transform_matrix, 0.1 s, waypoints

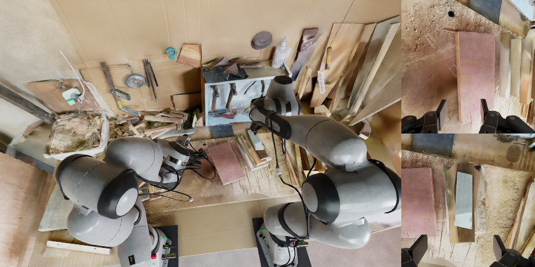R 441 -295 254, 0 0 -100, 21 -98 0, 90. L 368 20 128, 15 -62 -77, 18 -75 63, 50. Camera -153 49 1174, 55 -2 -83, -8 -100 -2
right matrix: 0.977 0.213 0.002 0.441 0.213 -0.977 0.004 -0.295 0.003 -0.003 -1.000 0.254; gripper: 0.090
left matrix: 0.973 0.179 0.148 0.368 0.232 -0.752 -0.617 0.020 0.000 0.634 -0.773 0.128; gripper: 0.050

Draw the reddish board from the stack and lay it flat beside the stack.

right matrix: 0.977 0.213 0.004 0.442 0.213 -0.977 0.001 -0.295 0.004 0.000 -1.000 0.254; gripper: 0.089
left matrix: 0.972 0.183 0.144 0.370 0.233 -0.747 -0.623 0.019 -0.007 0.639 -0.769 0.129
